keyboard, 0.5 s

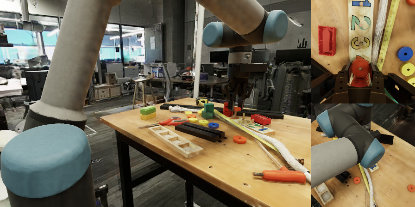R 300 178 686, 0 100 0, -94 0 -33, 33. Camera 244, -1 23 97, 100 3 0

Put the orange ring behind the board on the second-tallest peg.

> d1 f31 x12
